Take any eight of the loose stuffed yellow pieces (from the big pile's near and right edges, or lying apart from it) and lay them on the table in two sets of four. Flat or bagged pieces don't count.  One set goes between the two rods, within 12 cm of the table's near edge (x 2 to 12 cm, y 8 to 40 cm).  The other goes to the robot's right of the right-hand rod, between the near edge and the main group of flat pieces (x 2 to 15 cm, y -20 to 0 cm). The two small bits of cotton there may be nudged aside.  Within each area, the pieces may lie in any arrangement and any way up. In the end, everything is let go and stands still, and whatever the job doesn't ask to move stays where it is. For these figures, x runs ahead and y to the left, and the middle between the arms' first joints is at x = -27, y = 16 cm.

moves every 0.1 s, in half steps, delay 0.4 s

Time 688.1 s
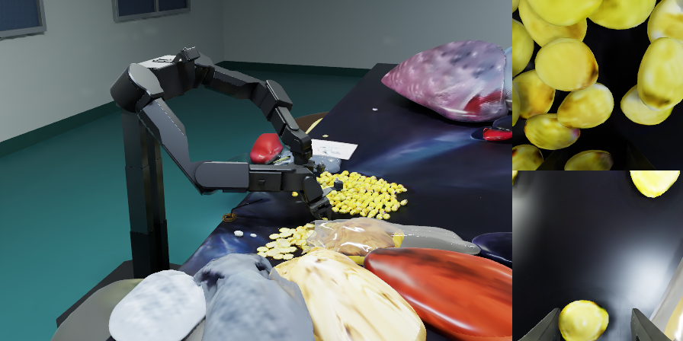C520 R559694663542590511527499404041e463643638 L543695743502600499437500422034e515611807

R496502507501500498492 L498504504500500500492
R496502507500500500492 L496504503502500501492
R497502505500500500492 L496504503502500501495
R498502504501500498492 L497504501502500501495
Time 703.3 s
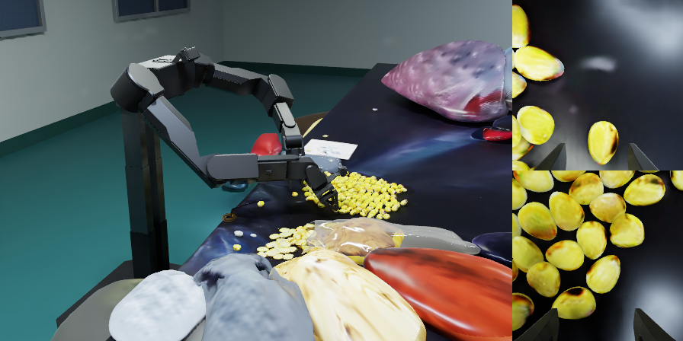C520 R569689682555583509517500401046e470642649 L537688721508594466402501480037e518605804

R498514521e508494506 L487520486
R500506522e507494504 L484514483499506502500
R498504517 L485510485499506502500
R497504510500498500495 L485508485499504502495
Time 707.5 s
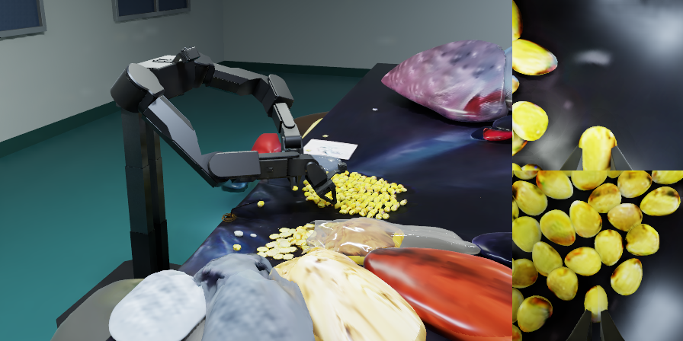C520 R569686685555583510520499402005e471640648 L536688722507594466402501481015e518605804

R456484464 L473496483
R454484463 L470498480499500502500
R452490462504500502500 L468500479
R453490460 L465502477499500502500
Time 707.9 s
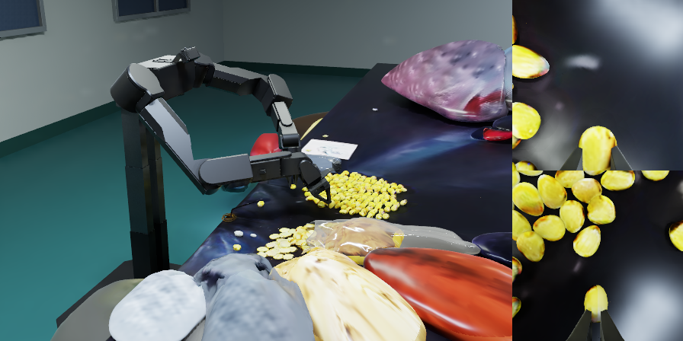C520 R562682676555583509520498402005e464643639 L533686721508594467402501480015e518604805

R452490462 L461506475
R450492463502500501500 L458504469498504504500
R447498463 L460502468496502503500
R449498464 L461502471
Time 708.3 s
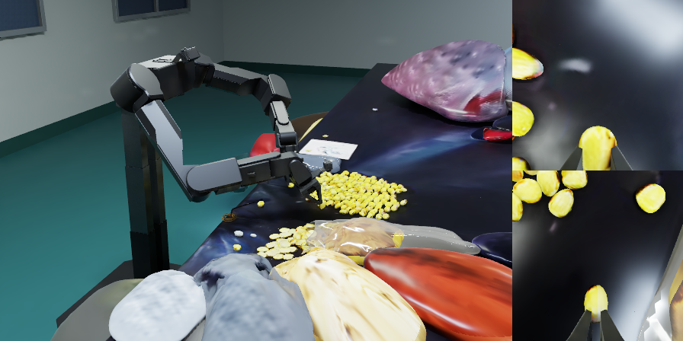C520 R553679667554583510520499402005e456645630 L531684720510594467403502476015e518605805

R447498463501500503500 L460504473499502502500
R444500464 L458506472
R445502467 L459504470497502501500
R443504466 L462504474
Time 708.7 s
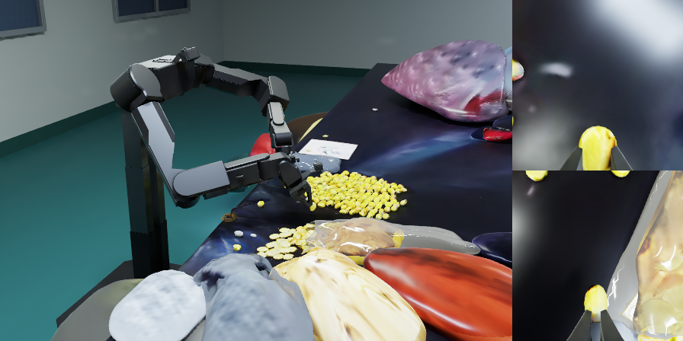C520 R544677659554584509519499402005e447646623 L527684717510594467404501473015e518607803

R443508466503500504500 L460504473499502502500
R444506469 L464502470
R444506469 L462502469498502499500
R441508470501500503500 L463504472
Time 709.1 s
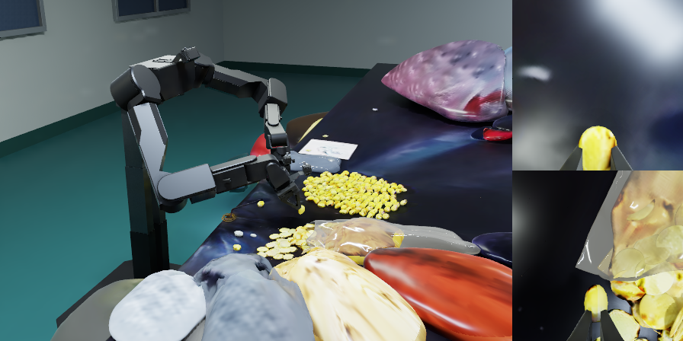C520 R534677651553584509519498402005e437646616 L523684715511594467405501470015e518609802

R440512469 L458506472497504501500
R443510471 L460506473499502502500
R440512471501500503500 L461508475
R440514471 L459510474497504501500
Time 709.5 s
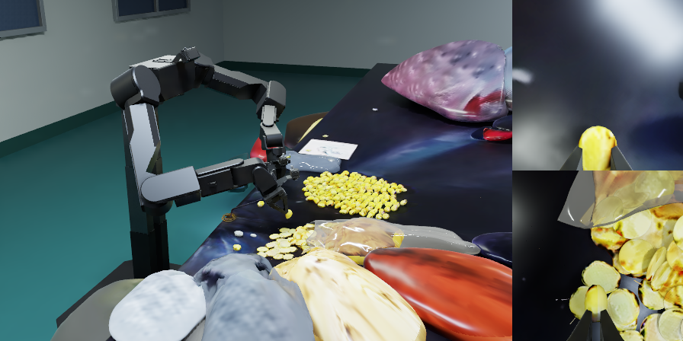C520 R523678644552585509519499402005e426645610 L519684712512594468406501467015e518611799

R442514472 L463516476497502501500e493534478
R440518471 L464522479
R440522473500500504500 L468524479499502502500
R440524471 L479522480
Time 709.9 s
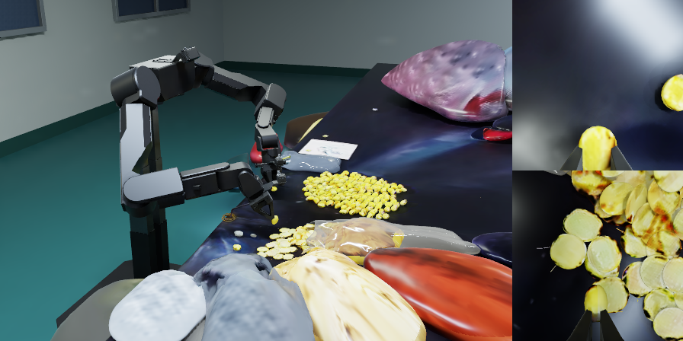C520 R512679637550586509519499402005e415643605 L515684710513594468406501465015e518614797

R448526478 L481526484500502500500
R454530481 L484528487
R464528488 L488526489
R475524492 L490526493
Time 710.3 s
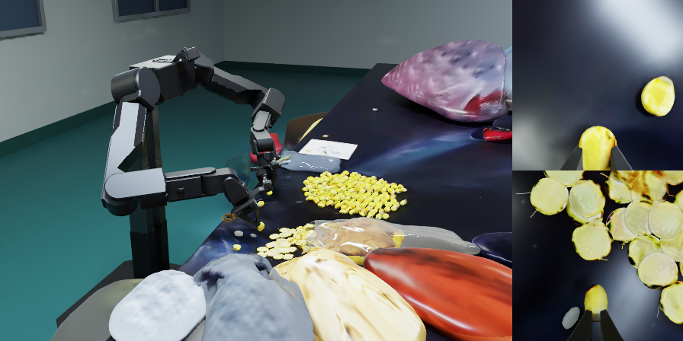C520 R502683631550586508519498402005e404640601 L511687708513594468407500464015e517618795

R481524493 L490522493
R482524491 L490522493
R483526489 L491520491
R487524486 L489518490
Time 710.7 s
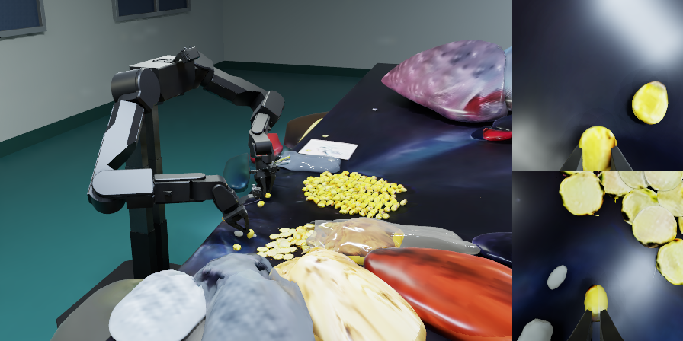C520 R494687628550586509520498402005e396637600 L510690707512594468407500464015e517620793

R489524486 L488518492
R489528487 L488518492
R489530487500504504500 L488520492
R488530489501504507500 L488518492
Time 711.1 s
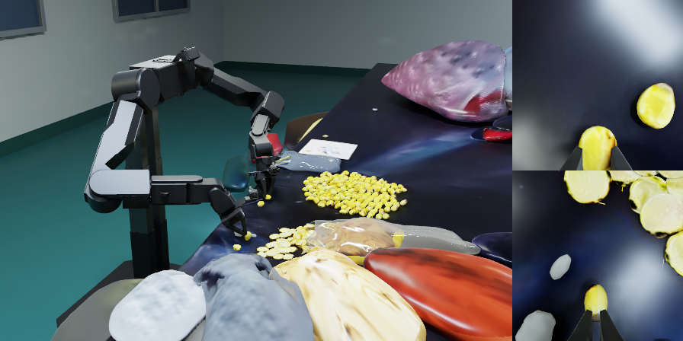C520 R492689629550586510521499402005e395637600 L510691707513594468407500463015e516621793

R487528491501502507500 L488516492
R488528489501504507500 L488514492
R489526487499504506500e494510508 L490512493
R488526489499504506500 L488512492
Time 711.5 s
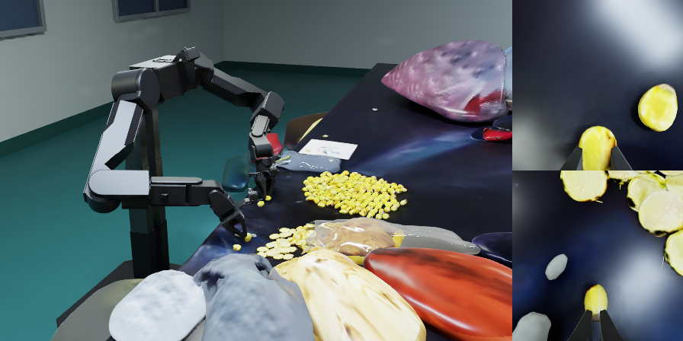C520 R493690628551585510521499402004e394637600 L510692707513594468407500463015e516621793

R487528491501506507500 L488512492
R489528494501504507500 L491510495
R491524495502504505506 L496506498
R492522498
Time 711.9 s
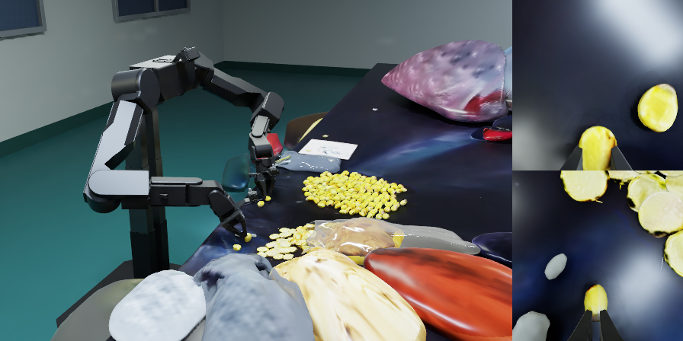C520 R493690628551585511521499402004e394637600 L510693707513594468407500463015e516621793

R492522498
R491522500
R491522500
R491522500
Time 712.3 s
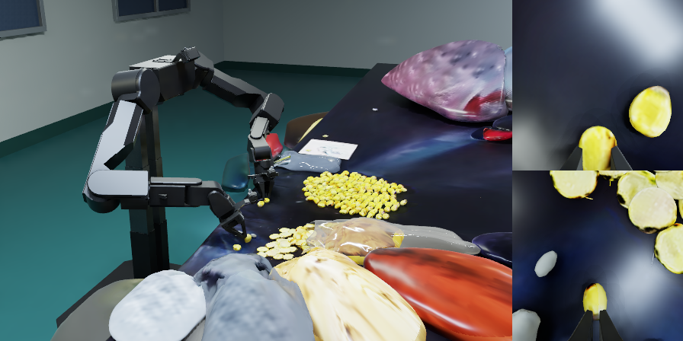C520 R492690626551585510520499402004e393637600 L509694706513594468407500464015e516622792

R491522500
R491514500
R491504500
R486498502
R479494505
R479494510502498501506
R485486508
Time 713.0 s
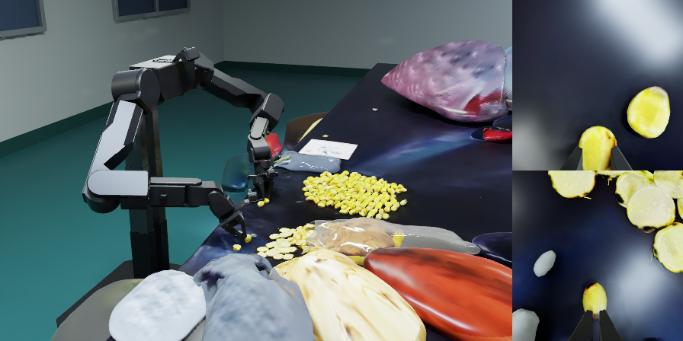C520 R492690626551585509519499402004e393637600 L508694706512594468407500464015e516623791

R493486505
R500500500500500500500
R500500500
R502496501
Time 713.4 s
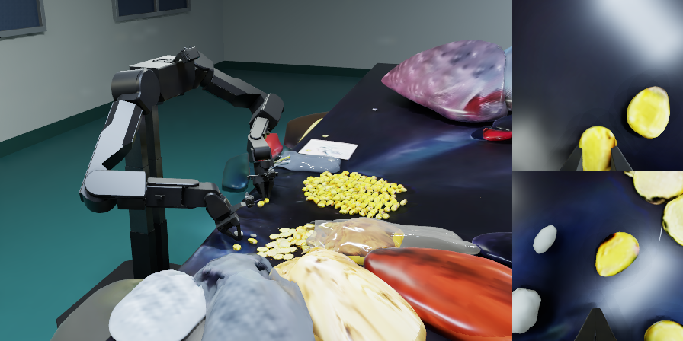C520 R488692626548587509518500402000e391637600 L508694706512594468407500465015e516623791

R502496501
R502496501
R504488502500500500540
R504480502500502500540
R514470503501512498529
R521462507501522498509
R536456514502528496500
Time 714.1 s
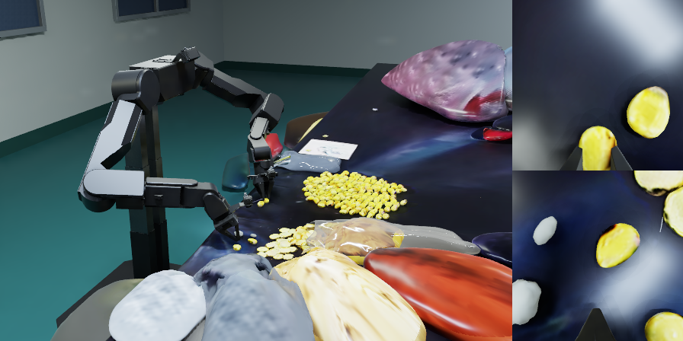C520 R487693626547588509518500402006e391636600 L508694706512594468407500465015e516623791

R548458525504530493500
R551462524504528493500
R544468516503524495500
R539474516501518494500
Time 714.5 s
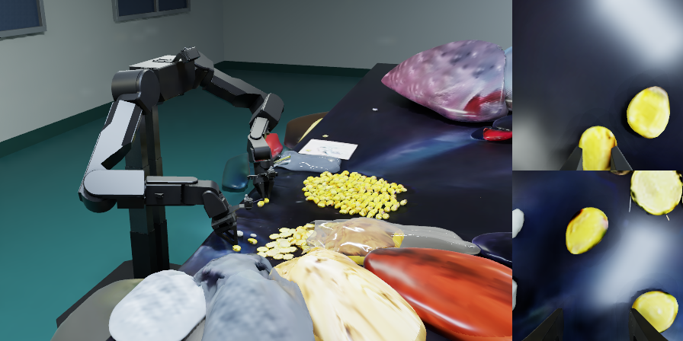C520 R486692623542591500503499400040e392638601 L508694706512594468407500465015e516623791

R531480514501514494500
R528484515502512496500
R528486510501512498500
R528488512502506496500
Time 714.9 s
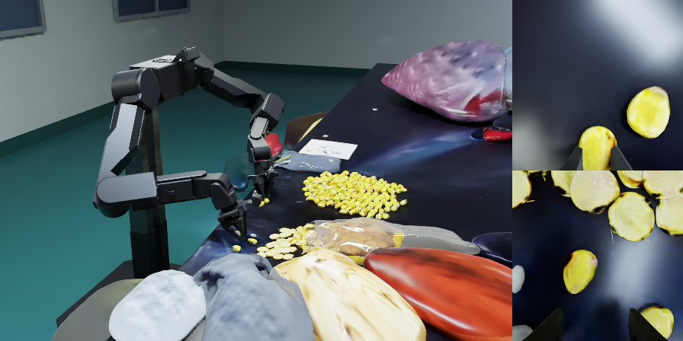C520 R492688623541591491481499402040e398645606 L508694706512594468407500465015e516623791

R522494509502504496500e527496496
R517496507501506498500e526492493
R515492506
R510490498
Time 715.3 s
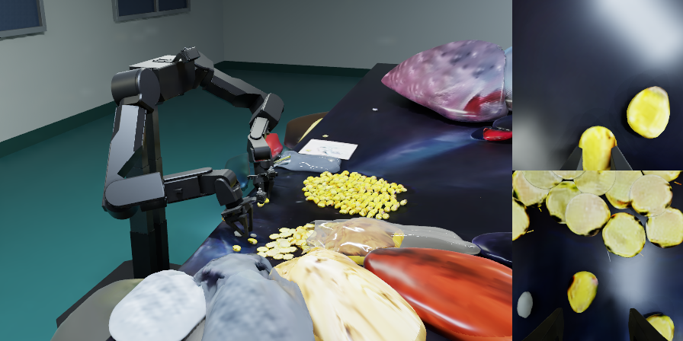C520 R496685623540591487471499404040e403648608 L508694706512594468407500465015e516623791

R506494501
R506496501
R506494501
R504494500
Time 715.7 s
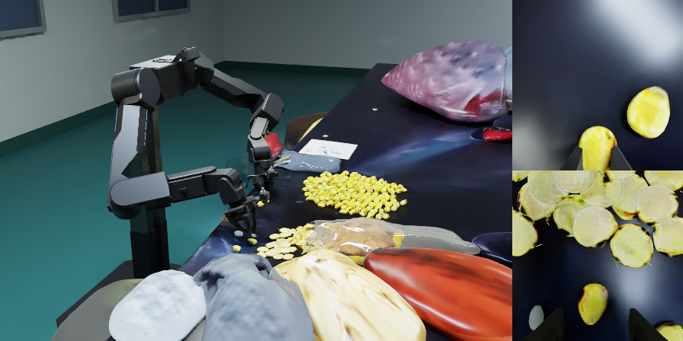C520 R498685624540591486468500405040e406648608 L508694706512594468407500464015e516623791

R504496502
hold
hold
hold
R503504504
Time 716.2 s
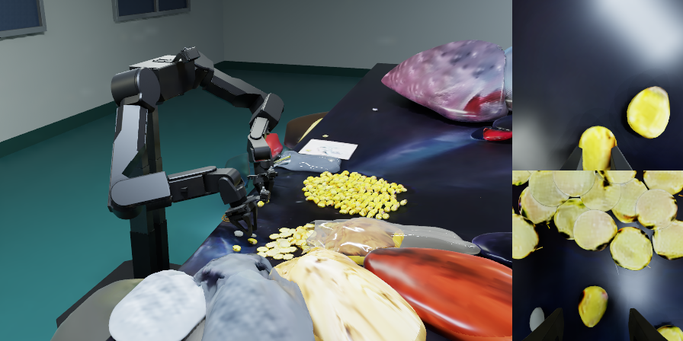C520 R498685624540590486468500405040e407648608 L508694706512594468407500464015e516623791

R502510505
R500520504
R498528504
R496534507e504502502
R496538512e504504505
R494534508
R496526500
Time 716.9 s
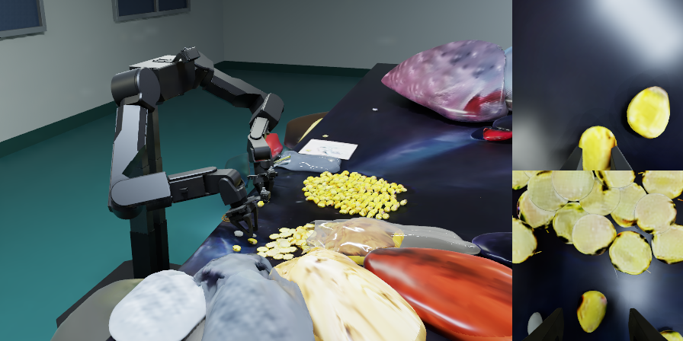C520 R499686623542590485468499405040e407648608 L508694706512594468407500464015e516623791

R495524504
R494524508
R494520512
R495514513
